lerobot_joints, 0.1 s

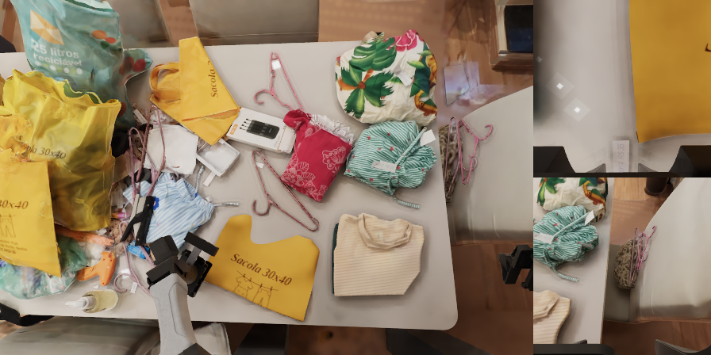R joints 1 74 72 -43 0 -1, 336 -296 223, 71 1 -70, 3 -100 1, 74. L joints 32 110 73 -52 0 59, 250 502 23, 0 0 -100, -46 -89 0, 35. Camera 319 195 1057, 24 8 -97, 1 -100 -8
{"right_j1.pos": 1.0, "right_j2.pos": 73.6, "right_j3.pos": 71.6, "right_j4.pos": -42.6, "right_j5.pos": 0.1, "right_j6.pos": -0.9, "right_grip.pos": 100, "left_j1.pos": 31.9, "left_j2.pos": 110.2, "left_j3.pos": 72.6, "left_j4.pos": -52.5, "left_j5.pos": -0.2, "left_j6.pos": 59.3, "left_grip.pos": 47}

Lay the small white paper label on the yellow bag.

{"right_j1.pos": 1.0, "right_j2.pos": 73.6, "right_j3.pos": 71.6, "right_j4.pos": -42.6, "right_j5.pos": 0.1, "right_j6.pos": -0.9, "right_grip.pos": 100, "left_j1.pos": 31.9, "left_j2.pos": 110.1, "left_j3.pos": 73.0, "left_j4.pos": -51.9, "left_j5.pos": -0.1, "left_j6.pos": 60.0, "left_grip.pos": 48}
